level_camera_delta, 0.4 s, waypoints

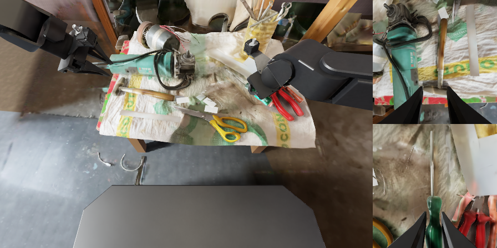R 197 373 332, -8 91 40, 84 -15 52, 21. L -218 309 354, 56 80 19, -16 34 -93, 33. Base. Camera 431, -1 87 50, 100 1 0

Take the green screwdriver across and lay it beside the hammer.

R495451476496483504479 L498502500500500501501
